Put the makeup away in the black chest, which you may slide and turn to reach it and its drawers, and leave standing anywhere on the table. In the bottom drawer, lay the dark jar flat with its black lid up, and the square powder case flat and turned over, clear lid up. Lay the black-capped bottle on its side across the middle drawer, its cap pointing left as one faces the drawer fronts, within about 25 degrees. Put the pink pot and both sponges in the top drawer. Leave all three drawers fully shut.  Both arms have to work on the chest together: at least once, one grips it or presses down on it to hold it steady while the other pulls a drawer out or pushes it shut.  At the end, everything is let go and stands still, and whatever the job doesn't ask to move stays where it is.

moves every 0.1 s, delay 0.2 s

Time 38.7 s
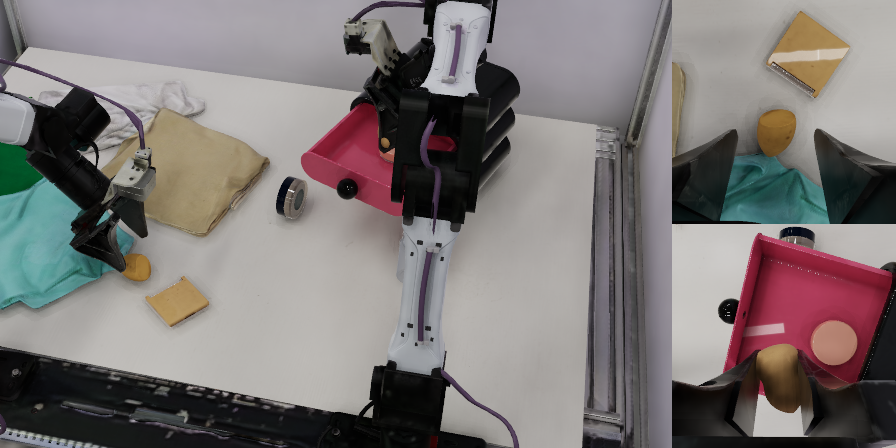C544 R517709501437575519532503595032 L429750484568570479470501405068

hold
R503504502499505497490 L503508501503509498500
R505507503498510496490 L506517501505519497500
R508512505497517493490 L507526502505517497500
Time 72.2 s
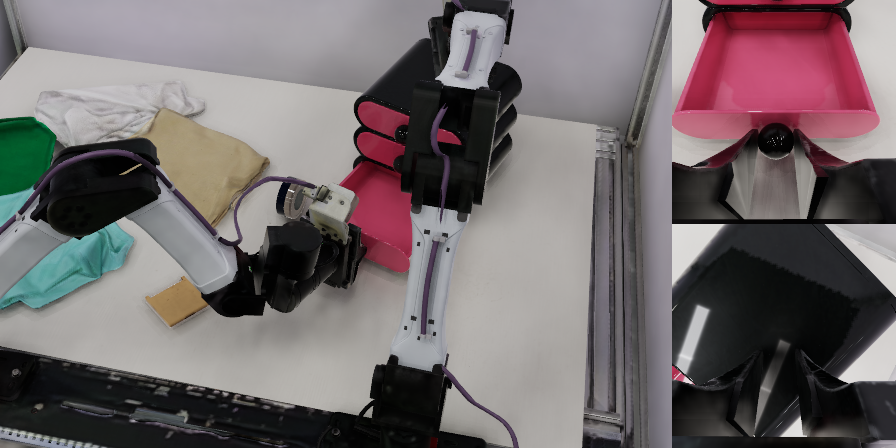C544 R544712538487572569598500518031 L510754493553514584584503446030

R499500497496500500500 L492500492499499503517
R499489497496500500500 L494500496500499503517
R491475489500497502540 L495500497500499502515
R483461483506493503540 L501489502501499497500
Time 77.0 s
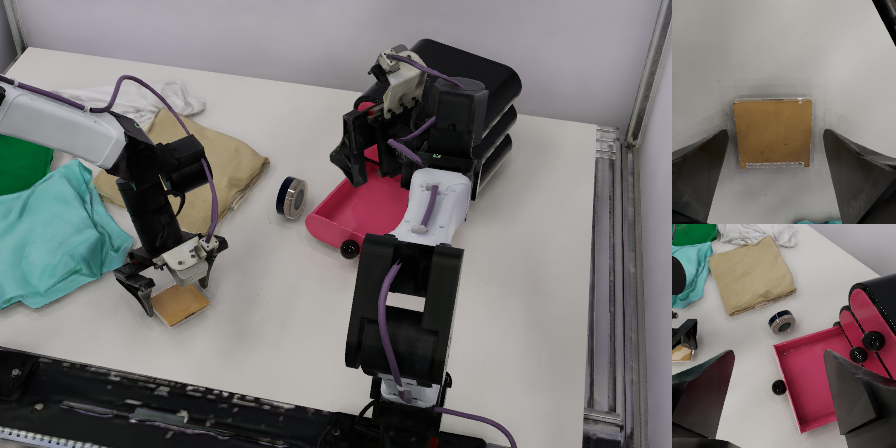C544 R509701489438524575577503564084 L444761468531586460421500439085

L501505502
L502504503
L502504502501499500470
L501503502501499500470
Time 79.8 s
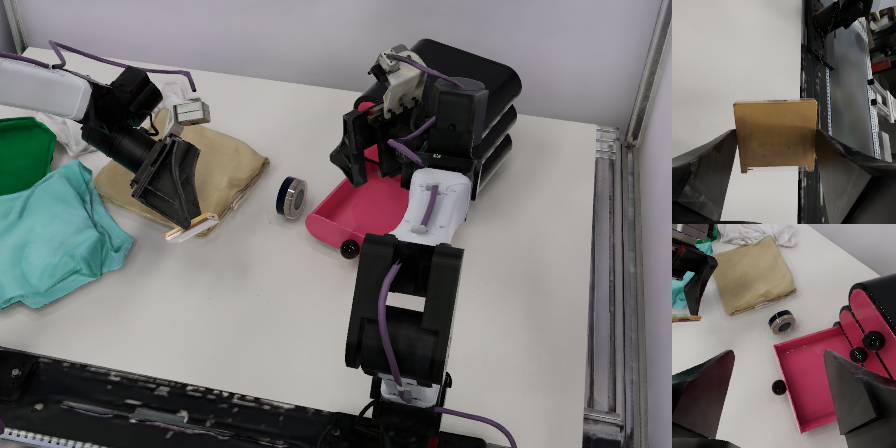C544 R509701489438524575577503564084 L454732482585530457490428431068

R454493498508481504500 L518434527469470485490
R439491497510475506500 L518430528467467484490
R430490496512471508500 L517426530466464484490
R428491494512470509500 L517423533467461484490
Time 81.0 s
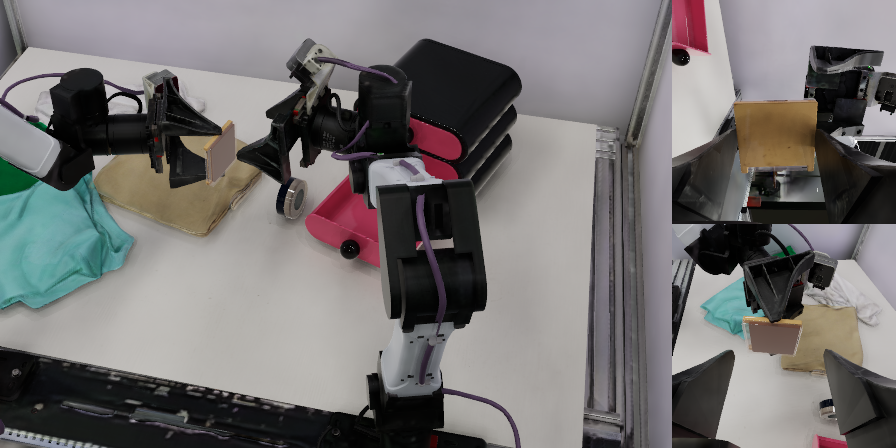C544 R475696489408504538538494592084 L463710496600504509504400497068

R500501498 L501477502507496495490
R500502498 L501481502506497496490
R500503498 L501490501504499498490
R500503498 L501497501
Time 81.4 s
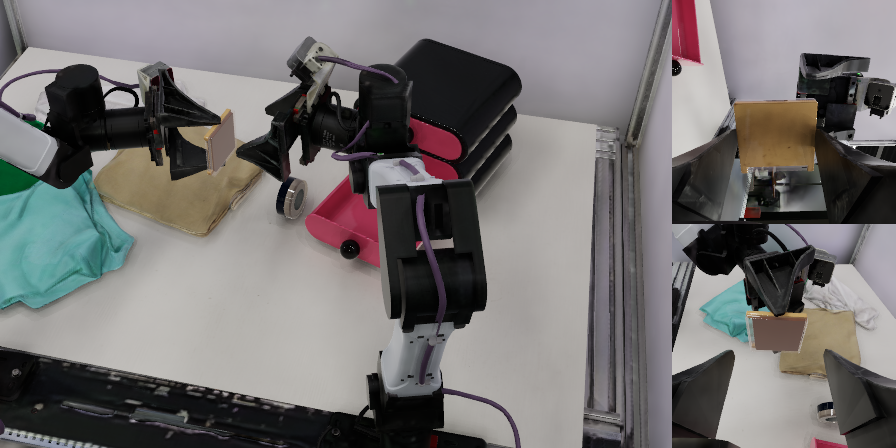C544 R475695489408502538538493592084 L463706497599500514500400494068

R500502498 L502501502
L502501501
L501501501
L501501501
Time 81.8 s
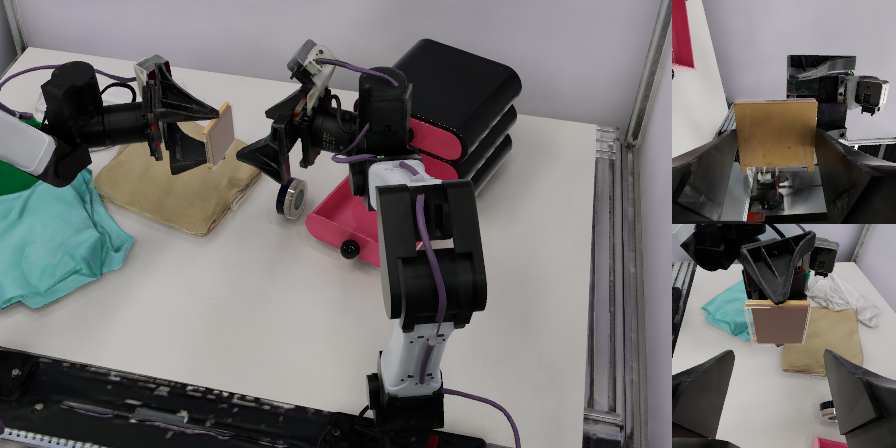C544 R475697488408503538538494592084 L463704497599498515499400492068

L501501501
L501501501
L501502501
L501503501
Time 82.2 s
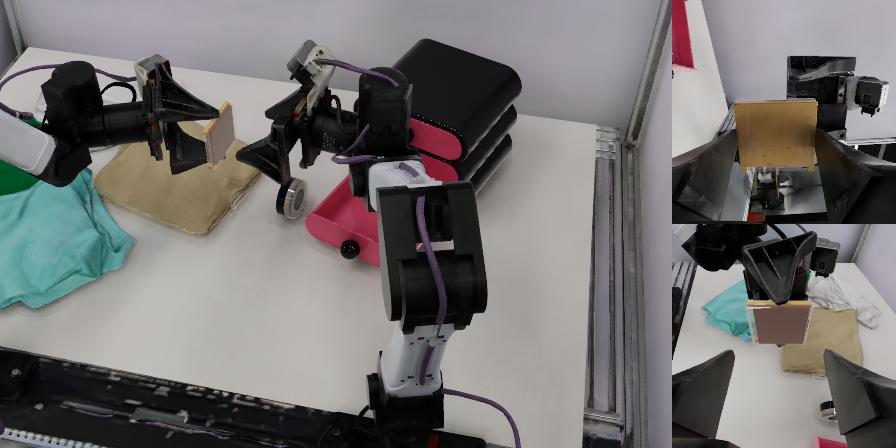C544 R475696488408503538538493592084 L463703497599498515499400492068

L500504500
L500504500
L500504500
L500503500
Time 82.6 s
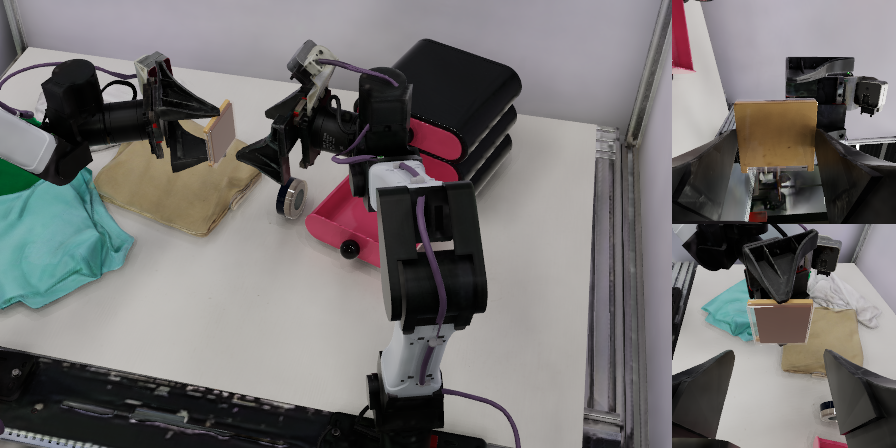C544 R475696488408503538538493592084 L463703497599497515499400491068

L500502500
hold
hold
hold
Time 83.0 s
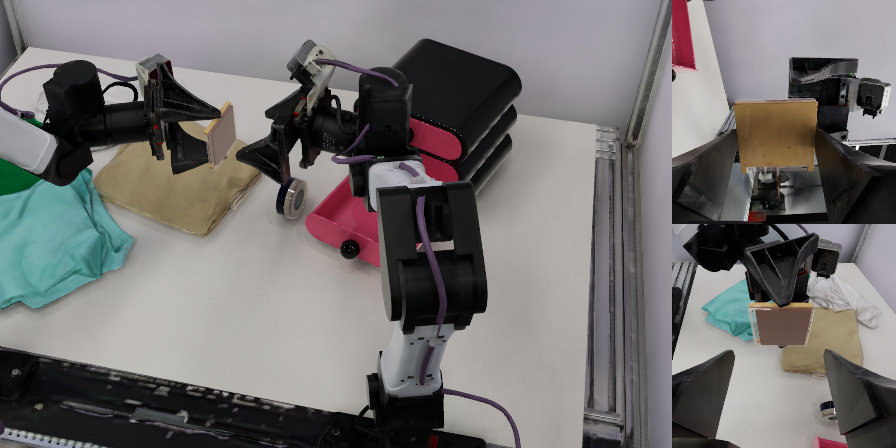C544 R475696488408503538538493592084 L464704498599498515499400492068

R493500507499500499500
R486501513498501498500
R479499517
R477496523499502498500
R480495523500503498500
R483495520501503499500
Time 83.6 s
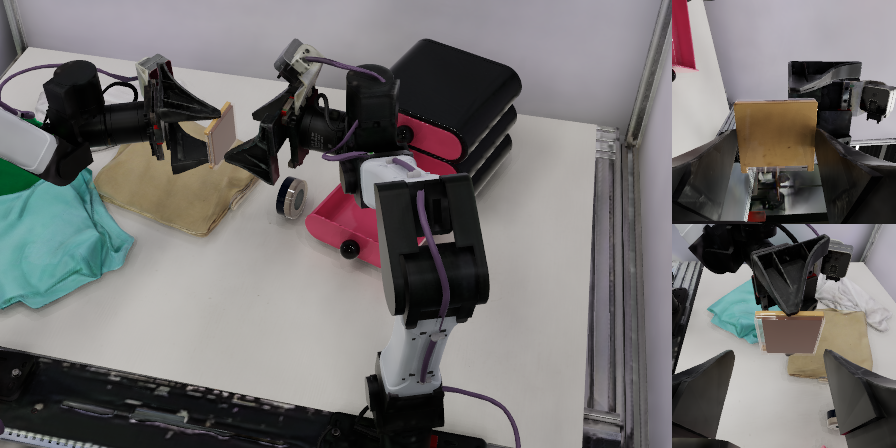C544 R470697488407504535535495594084 L464704498599498515499400492068

R486496517502503499500
R487497515502502499500
R491497513
R492497510 L501499497
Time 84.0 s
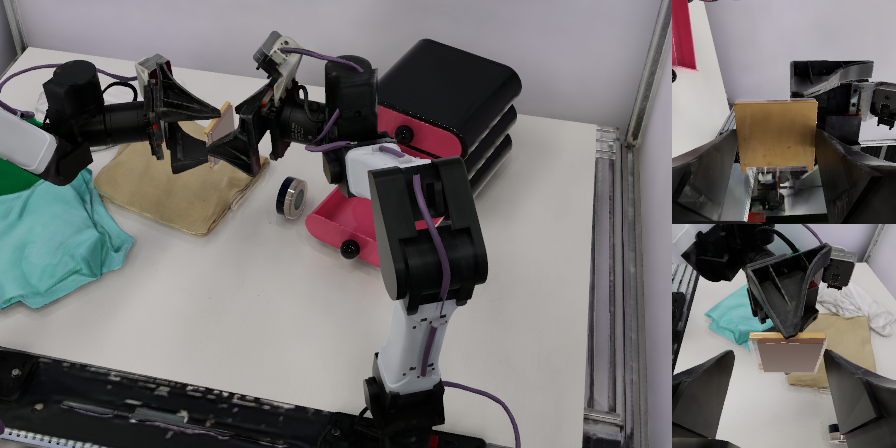C544 R464697491407505536536496593084 L463704498599498515500400492068

R494496508 L502499495
R494496507 L502499494
R494496507 L502499494
R494496506 L502499494
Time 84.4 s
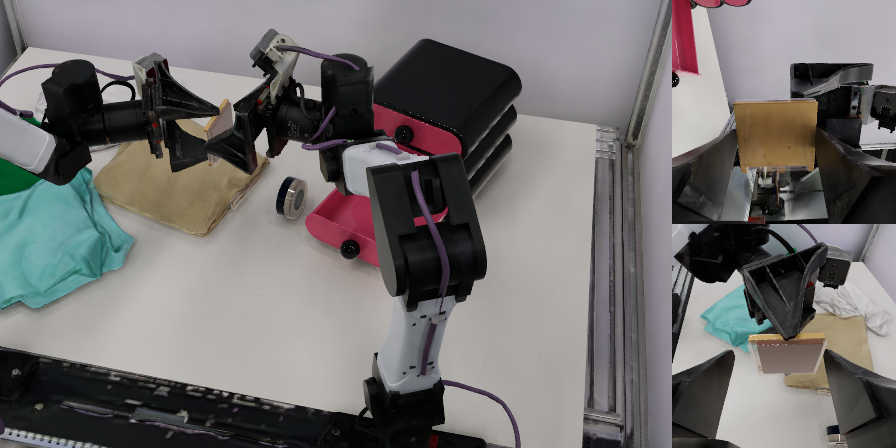C544 R464697493407506537537496593084 L463704499599499517500400492068

R495496506 L502499494
R496497504 L502499493500503500490
R502498504 L498499503
R506498503 L495499511500496499490
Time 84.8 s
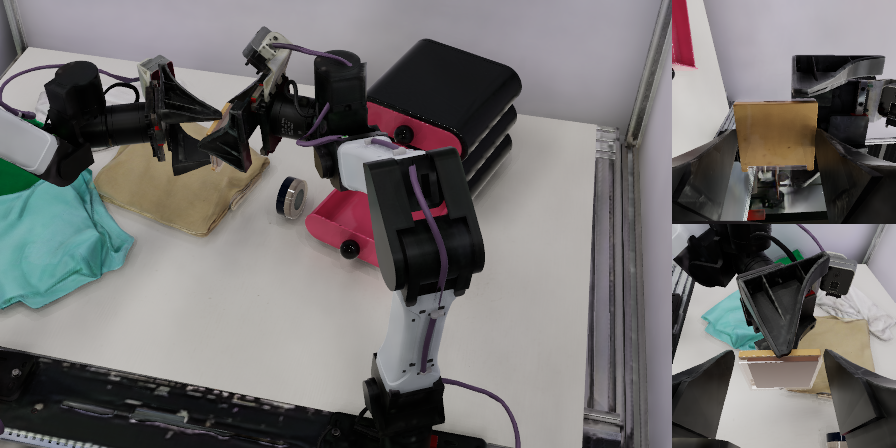C544 R461696493406506535535495594084 L465704496599499512499400492068

R505498503 L495499513500495499490
R504498501 L495499511500495499490
R504498501 L498500508500496500490
R503498501 L500500504
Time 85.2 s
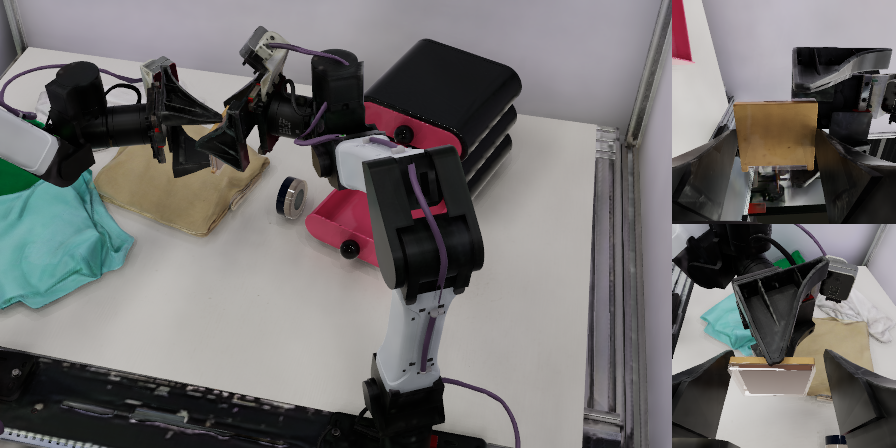C544 R461696493406506535535494594084 L464704496599498511499400492068

R502499500 L500501503
L500501502
R501499499
R500499499
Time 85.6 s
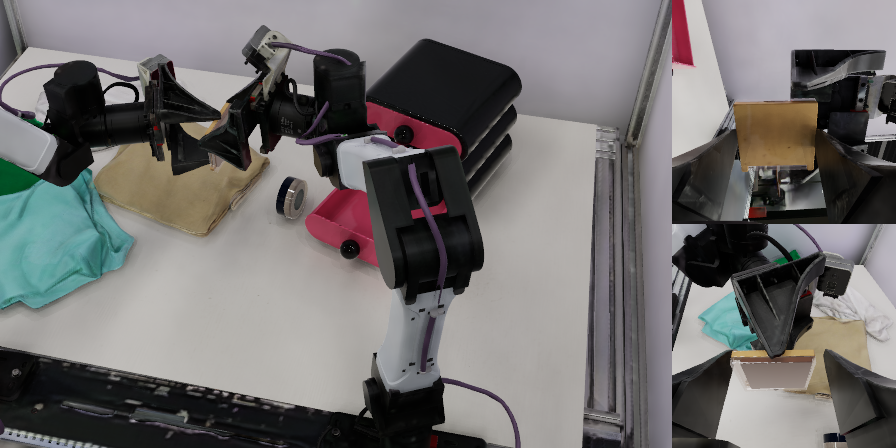C544 R461696494407506536536494593084 L464704497599498513499400491068

R500499499
hold
R500499498
hold
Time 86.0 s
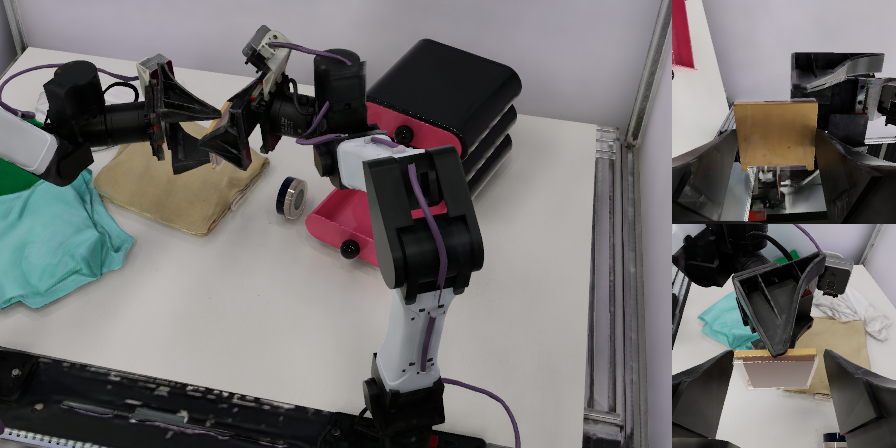C544 R462696494407506536536494593084 L464704497599498514499400491068

hold
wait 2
R500502499499500500470
R500502499499500500470
R500502499499500500478
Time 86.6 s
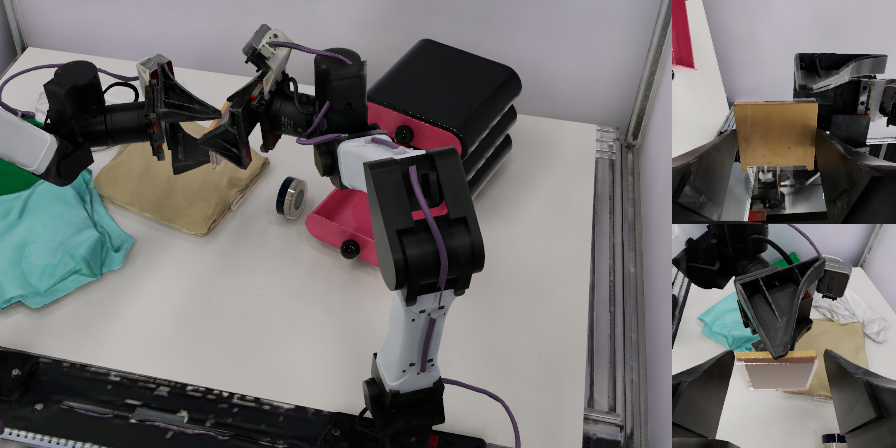C544 R462695494407505536536493593080 L464704497599498514499400491068

R500502500499500500488
R500502500499500500488
R500502500499500500488
R500502500
hold
R500502500
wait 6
L500500500500500500518
L500500500500500500518
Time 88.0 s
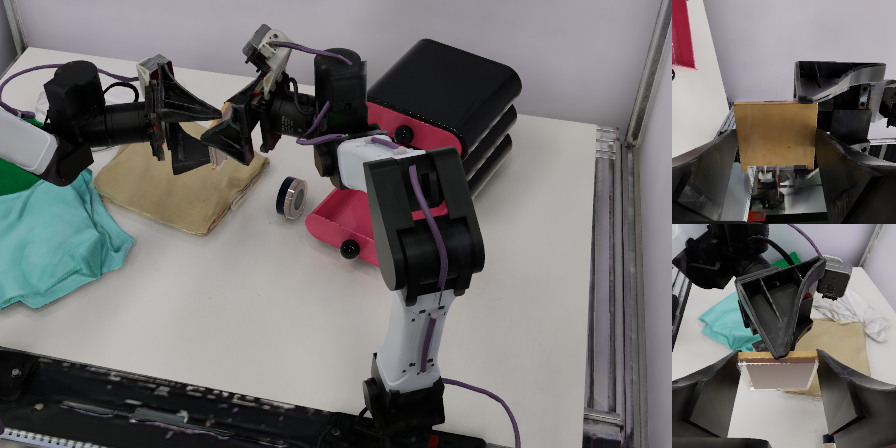C544 R462696494407505536536494593068 L464704497599498514500400492068

L500500500500500500516
hold
R511500496 L488501498
R522500491 L475501497
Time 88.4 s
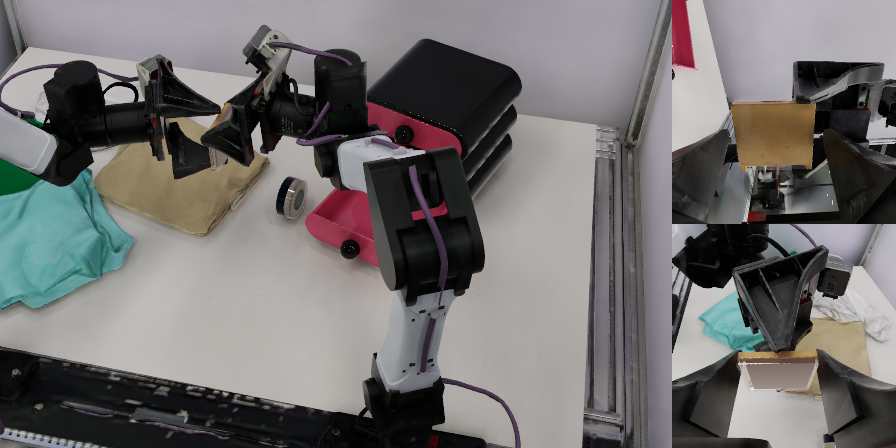C544 R462696494407505536536494593068 L464704497599498514499400492085

R536507490500497491490 L470506502504499507471
R542511489501492483490 L471508509509498514471
R538518492501486473490 L488515515514498524478
R533524496501482467490 L502522520516498532500
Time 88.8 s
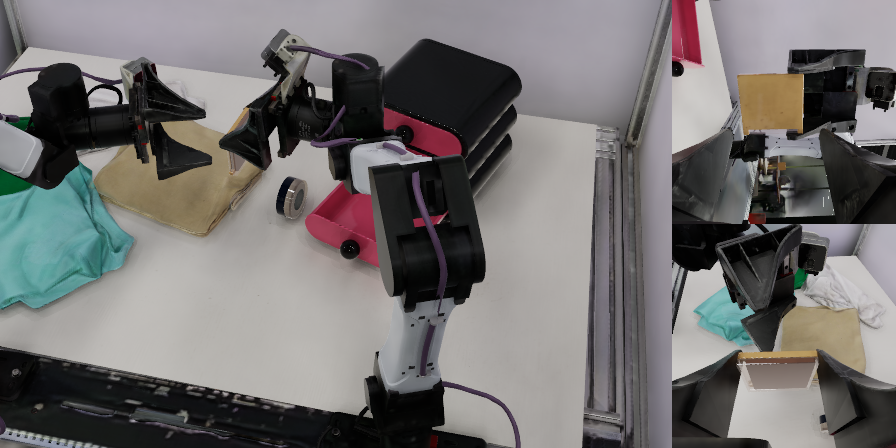C544 R470698494408509539539495592068 L457705497599501517502400491067

R529534495499479463490 L512526526517497536500
R531549492494478459490 L513534528517494540500
R536556490492478456490 L512542526516493542500
R540554490493478454490 L510547529515492544500
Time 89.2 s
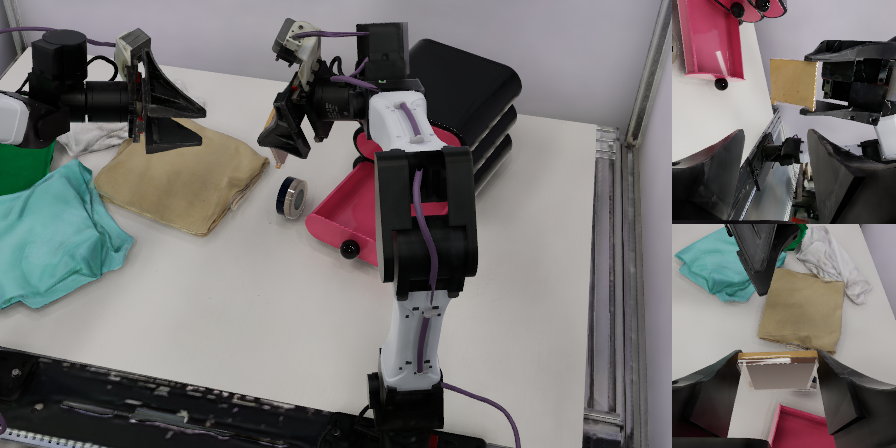C544 R479700497411532532528482594068 L457705503595520523526407473056

R543550489494478453490 L507548533516491544500
R543546486494479455490 L505544534517490543500
R542541487495479456490 L504539535519490543500
R541537491496480458490 L503535535520490542500
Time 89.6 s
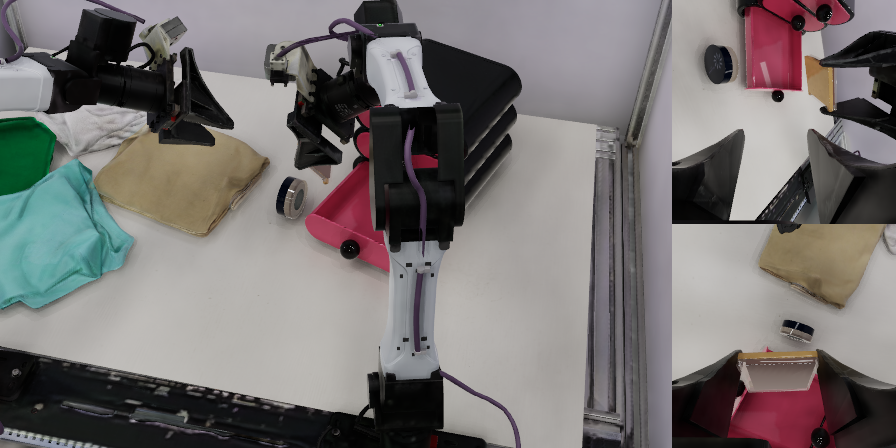C544 R489714501428567518505479598068 L463714510581548533558428461056

R539534496496480458490 L503531537521490542500
R539534499496480458490 L502530538521489541500
R540532502496481458490 L500528537520489539500
R541531503496481458490 L499525535519490537500
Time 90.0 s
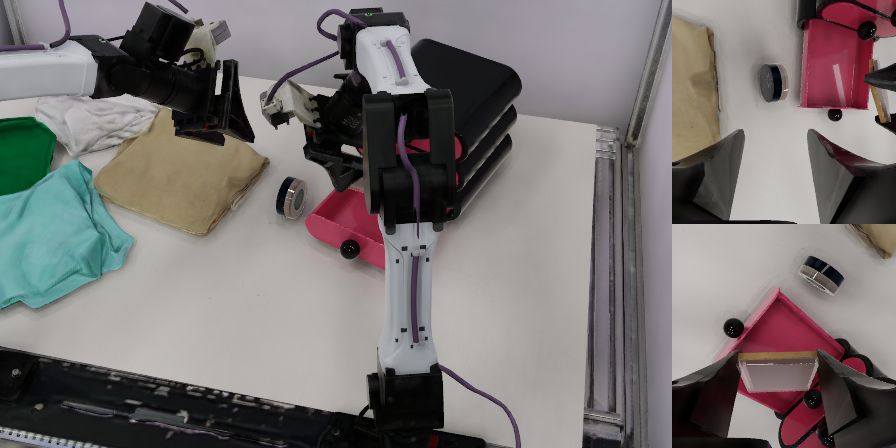C544 R501725500458590507482485597068 L467723517558566547581463454056

R533532503497485466490 L494517526514492527500
R525534501497488475490 L492508519509493517500
R516526498497492485490 L491503512505495509500
R509517498497494491490 L494499511504496505500
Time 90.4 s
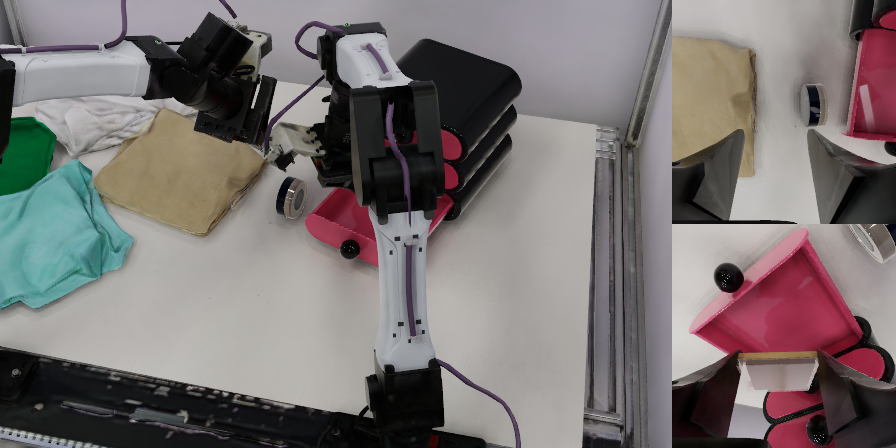C544 R510735502492600502465495594068 L469731524534572560589496454056

R503508499498495495490 L498498509503497503500
R500504498498495497490 L500498509502497502500
R498505496496496498490 L501499507502497501500
R498505496496496498490 L501503505
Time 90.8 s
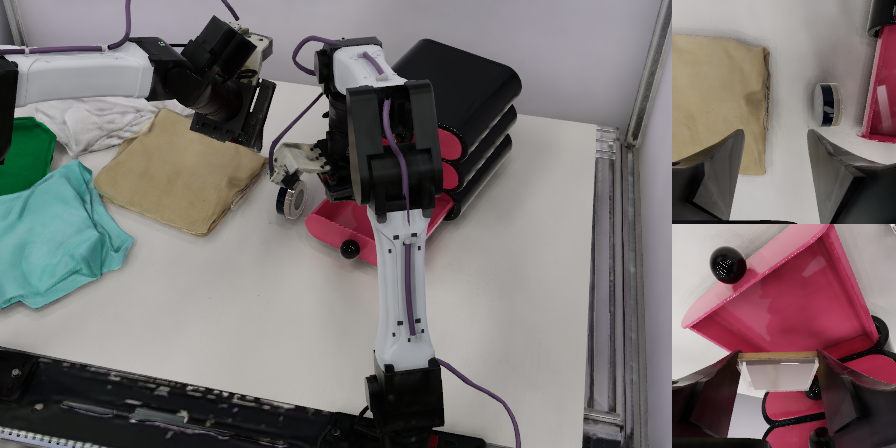C544 R513739503500600502463499593068 L467731525529572563590502456056

R498504496497496498490 L499505501
R499503497497497499490 L500504500
R499500498
R500500498
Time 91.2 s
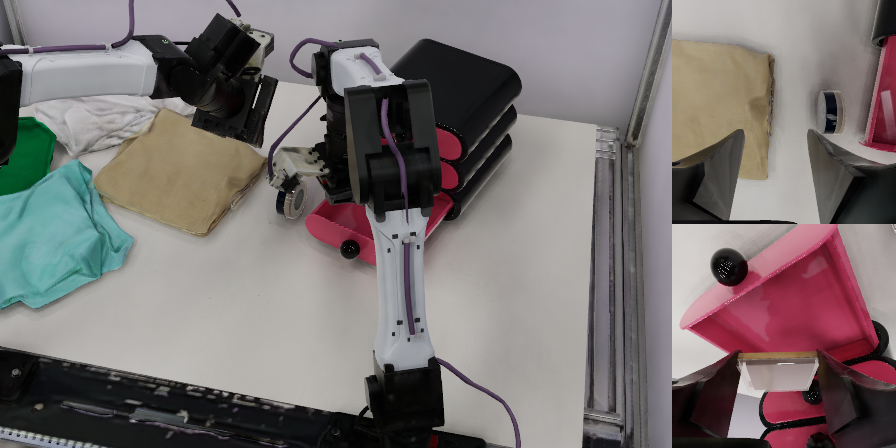C544 R512740503502600500460500592068 L468731527527571565591504458056

R500499498
R500499498
R500498499
R500498500
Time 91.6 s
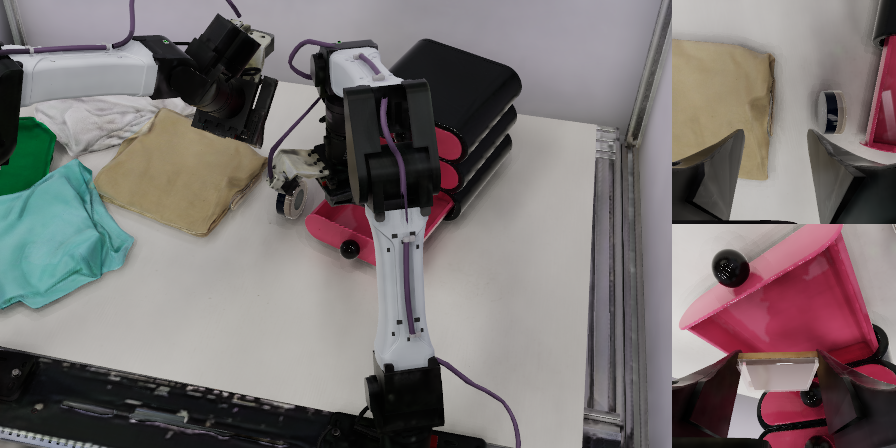C544 R512741502502600499459501591068 L468731527527571565591504458056

R500498501
R499498501
R500498501
R500499501
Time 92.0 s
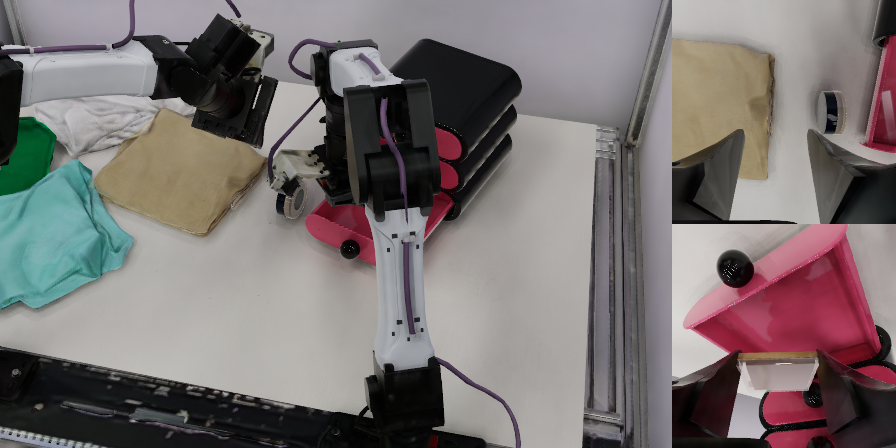C544 R512740502502600499459502591068 L468731527527571565591504458056

hold
R501509501
R503518501
R504530502
R505540502
R510539509
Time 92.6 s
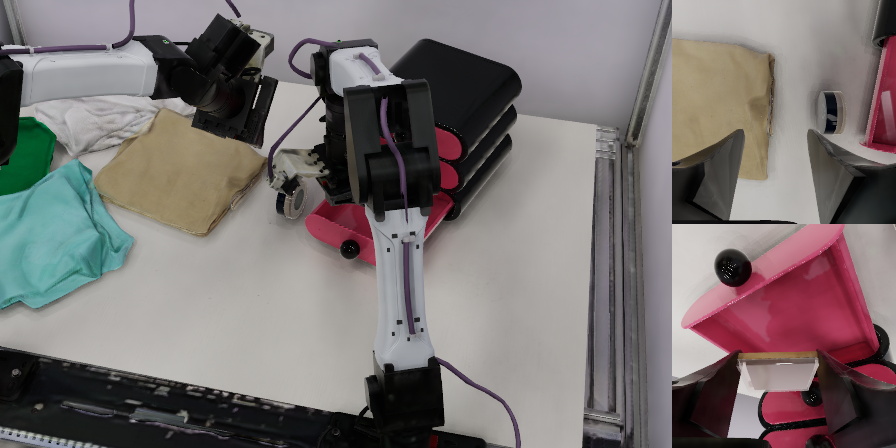C544 R512741502502600499459502591068 L468731527527571565591504458056

R515532517
R519521525
R520512529
R517505532504499500490
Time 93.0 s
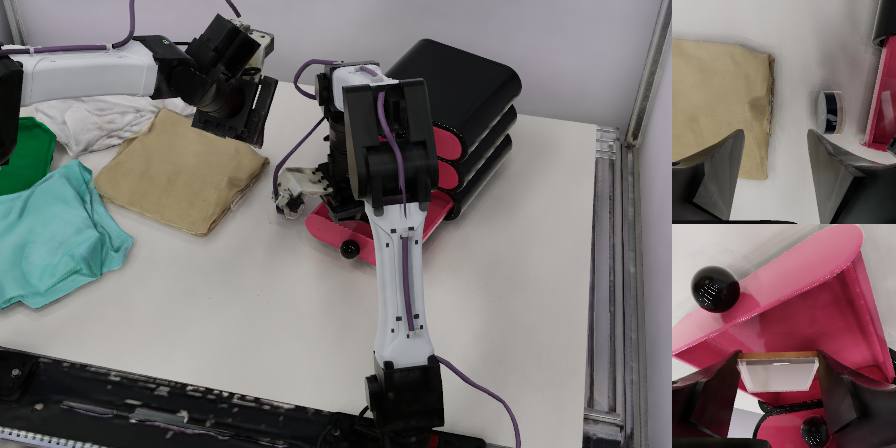C544 R515752504502600496459504591068 L468731527527571565591504458056

R515502529504499500490
R511503517
R507506507
R504508501
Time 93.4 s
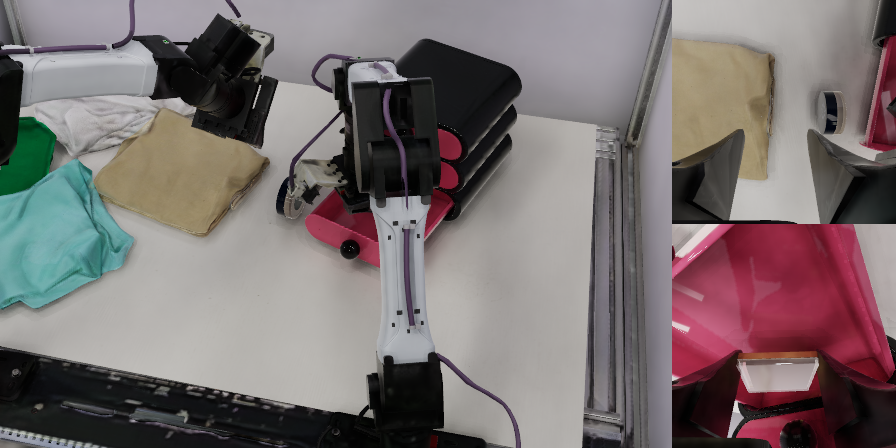C544 R519754513502600499460501592068 L468731527527571565591504458056

R503510501
R504512501
R503513500
R504513499
R504513498
R504513498499500500514
R504513498499500500512
